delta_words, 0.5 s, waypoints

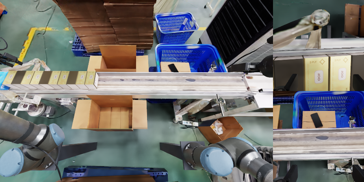R 451 402 271, 2 89 46, 100 -1 -2, 88. L -824 646 467, 26 96 6, 96 -26 0, 87. Camera 816, 1 92 39, 100 -1 0

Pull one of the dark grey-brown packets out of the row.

L left 15 down 55 away 15 tipnear 3 cw 1 tipright 2
